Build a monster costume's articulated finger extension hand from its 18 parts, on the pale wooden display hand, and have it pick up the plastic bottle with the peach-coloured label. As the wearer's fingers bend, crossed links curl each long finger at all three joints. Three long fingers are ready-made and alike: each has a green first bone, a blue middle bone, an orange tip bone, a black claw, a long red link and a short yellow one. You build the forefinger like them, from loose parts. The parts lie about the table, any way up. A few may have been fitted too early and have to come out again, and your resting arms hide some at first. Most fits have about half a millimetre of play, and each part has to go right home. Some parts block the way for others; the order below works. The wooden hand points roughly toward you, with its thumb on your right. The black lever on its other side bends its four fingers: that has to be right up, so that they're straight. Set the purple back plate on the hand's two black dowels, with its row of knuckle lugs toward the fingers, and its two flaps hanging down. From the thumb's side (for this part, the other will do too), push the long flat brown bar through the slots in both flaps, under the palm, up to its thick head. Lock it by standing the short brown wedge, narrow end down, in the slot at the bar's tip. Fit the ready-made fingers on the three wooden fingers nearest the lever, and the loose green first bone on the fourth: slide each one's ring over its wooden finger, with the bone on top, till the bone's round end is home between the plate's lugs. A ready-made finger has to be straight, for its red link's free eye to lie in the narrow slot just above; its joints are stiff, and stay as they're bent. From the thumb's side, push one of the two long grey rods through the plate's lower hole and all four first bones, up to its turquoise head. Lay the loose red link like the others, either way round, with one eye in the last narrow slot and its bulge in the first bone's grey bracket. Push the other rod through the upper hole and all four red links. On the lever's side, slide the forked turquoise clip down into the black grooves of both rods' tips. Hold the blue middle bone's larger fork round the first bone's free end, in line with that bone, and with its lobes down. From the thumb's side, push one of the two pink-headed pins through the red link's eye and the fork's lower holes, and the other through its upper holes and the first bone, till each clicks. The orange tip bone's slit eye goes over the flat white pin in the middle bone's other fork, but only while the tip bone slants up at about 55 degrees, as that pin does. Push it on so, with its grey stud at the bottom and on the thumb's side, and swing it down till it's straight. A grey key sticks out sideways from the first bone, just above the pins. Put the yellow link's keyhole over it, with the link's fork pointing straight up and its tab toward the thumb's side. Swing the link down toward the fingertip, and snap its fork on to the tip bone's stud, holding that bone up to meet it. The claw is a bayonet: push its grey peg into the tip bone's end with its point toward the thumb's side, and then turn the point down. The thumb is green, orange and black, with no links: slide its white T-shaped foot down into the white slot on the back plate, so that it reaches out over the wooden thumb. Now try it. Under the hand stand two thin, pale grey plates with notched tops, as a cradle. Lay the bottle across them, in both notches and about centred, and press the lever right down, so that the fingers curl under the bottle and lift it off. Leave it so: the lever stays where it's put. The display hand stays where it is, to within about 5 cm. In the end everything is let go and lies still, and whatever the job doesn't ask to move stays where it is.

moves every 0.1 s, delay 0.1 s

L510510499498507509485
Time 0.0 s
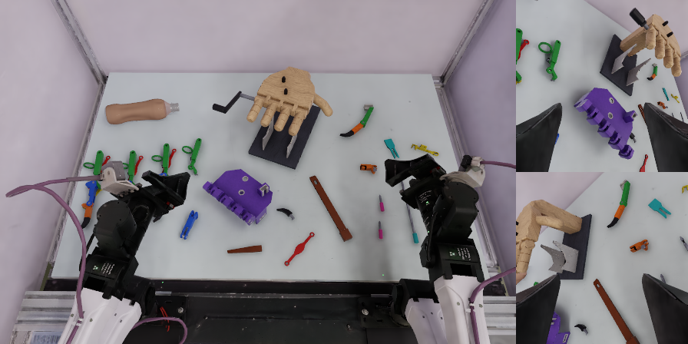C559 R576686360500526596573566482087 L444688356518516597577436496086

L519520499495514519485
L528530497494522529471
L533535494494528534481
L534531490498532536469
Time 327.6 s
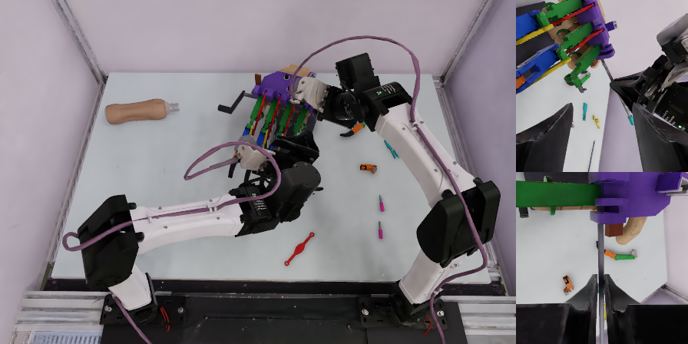C559 R538685398473579556531452582006 L516674371502519598542411517062

R482499507501498504495
R483499506501498504495
R485499505501498504495
R488498504501498504495
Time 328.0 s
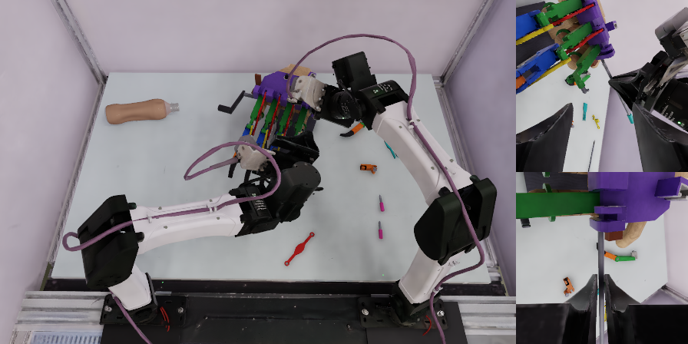C559 R537685398473579555531453582006 L516674371502519598542411517062

R489499504502498504495
R489500503502497504495
R489501503502497504495
R488501502502497504495
R488502501502497504495
R488500500502497504495
R488499500502497504495
R488498500502497504495
R488497500502497504495
R488496501502497504495
R488495501502497504495
R489495502502497504495
R489494503502497504495
R489494504502497504495
R489494505502497504495
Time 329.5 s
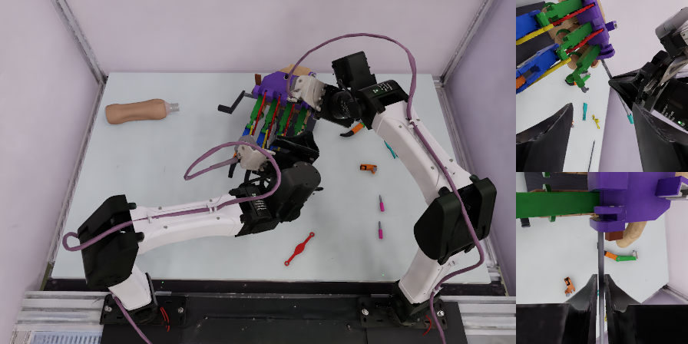C559 R537685398473579555532453582006 L516674371502519598542411517062

R490495506502497504495
R490496507502497504495
R490497507503497504495
R490498508503497504495
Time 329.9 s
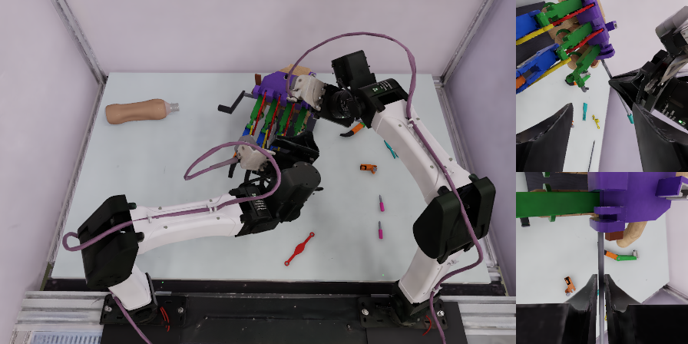C559 R537685398474580554532454583006 L516674371502519598542411517062

R490499508503497504495
R490500508503497504495
R490501507503497504495
R490502506503497504495
R489503505503497504495
R489503505503497504495
R489503503503497504495
R489503502503497504495
R488502502503497504495
R489500502503497504495
R489499503502497504495
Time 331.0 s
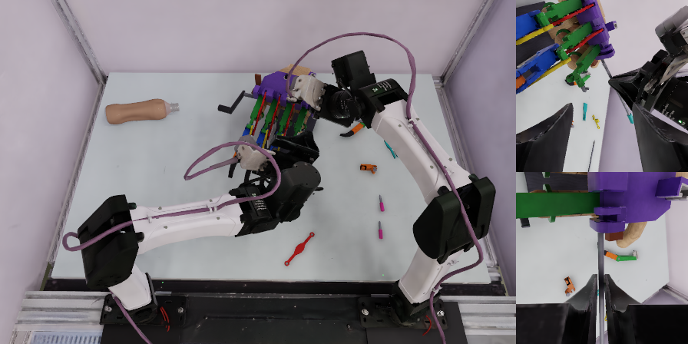C559 R537685398474579555532454583006 L516674371502519598542411517062

R489499504502497504495
R489499504503497504495
R489499504503497504495
R489499504502497504495
R489499504503497504495
R489499504503497504495
R490499504502497504495
R490499504502497504495
R490499503502497504495
R487500505502497504495
R485501507502497504495
R484501508503497504495
R482502509503497504495
R500500500500500500495
R500500500
R502500500
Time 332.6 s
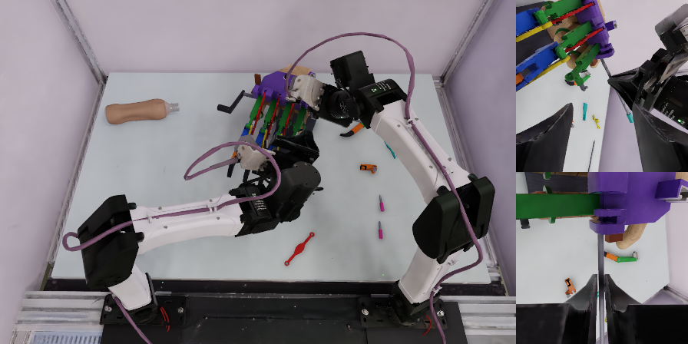C559 R536685398473579555532454583006 L516674371502519598542411517062

hold
R503501500501499501495
R504502500
R506502500502498502495
R507503501503498503495
R507503501502498503495
R507502500502498502495
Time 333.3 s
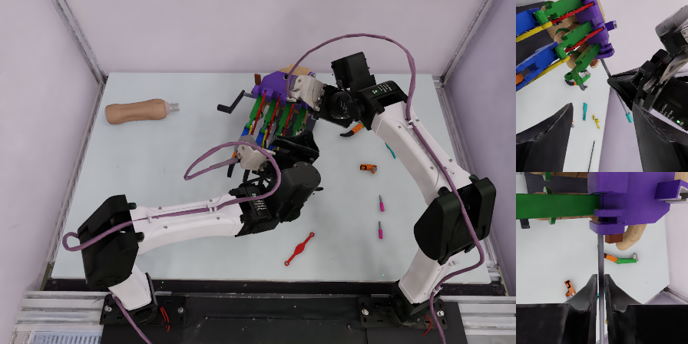C559 R536685399471578556532453582006 L516674371502519598542411517062

R510501499
R512501498
R513501497
R514501496
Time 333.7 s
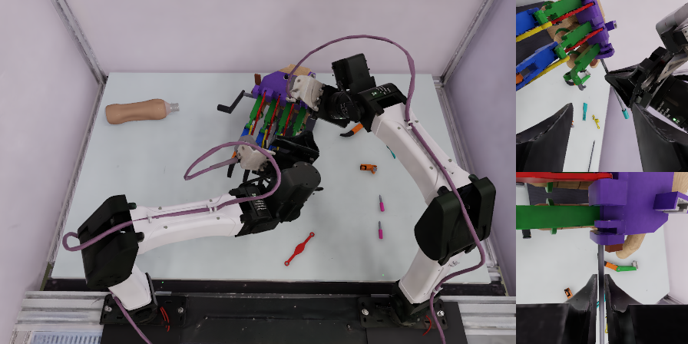C559 R534685400467576556532453582006 L516674371502519598542411517062

R513500495499501497495
R512500495499502497495
R509501496499502497495
R507501497499502498495
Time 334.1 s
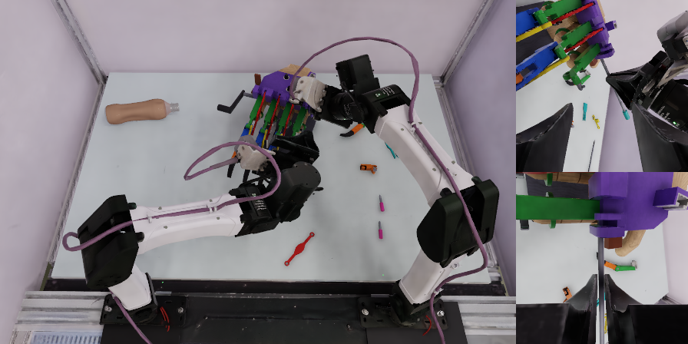C559 R536685399467576556531453582006 L516674371502519598542411517062

R506501497499502498495
R504501498
R503501499
hold
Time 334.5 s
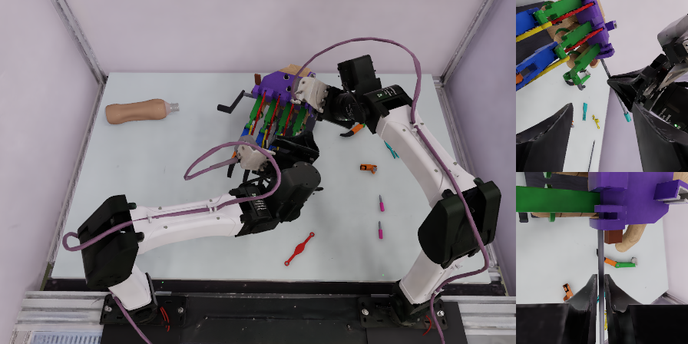C559 R537685398468576556531453582006 L516674371502519598542411517062

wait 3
R498501501
R496501502
R495501502
R495500503
R494500503
R492500503
R491499503
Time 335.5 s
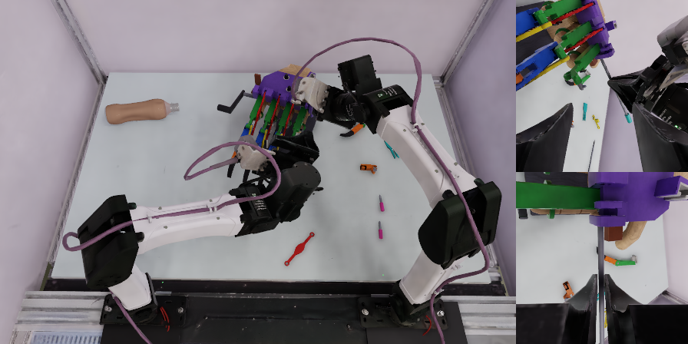C559 R538685398469577556531452582006 L516674371502519598542411517062

R489498503
R488498504
R487498505
R485498505
